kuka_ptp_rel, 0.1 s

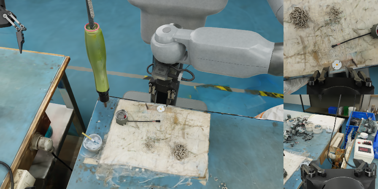R joints 42 -54 -65 124 56 -32 -51, 301 -444 291, 76 33 -57, 40 -92 1, 89. L joints -17 -68 80 -122 -158 -4 -78, 214 1 46, 0 0 -100, -17 -99 0, 43. Camera 735 26 782, -59 -11 -80, -18 98 0

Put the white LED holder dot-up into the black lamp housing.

L: PTP_REL {A1 0.18, A2 -0.02, A3 0.26, A4 0.22, A5 0.30, A6 0.04, A7 0.24}
L: GRIP(42.1)
